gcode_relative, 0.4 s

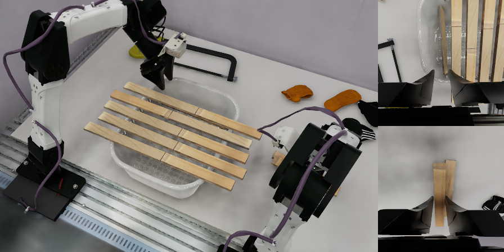R 316 -327 42, 25 45 -86, 97 -12 22, 28. L 363 121 163, -2 -68 -74, -100 1 1, 41. Camera -300 -279 904, 56 28 -78, 44 -90 0

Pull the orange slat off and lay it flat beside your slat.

T1 G91 G1 X-0.6 Y0.0 Z-0.4 A0.1 B-0.1 C-0.2 S14.7
T2 G91 G1 X-39.7 Y68.2 Z5.5 A0.0 B-3.2 C-0.2 S40.7
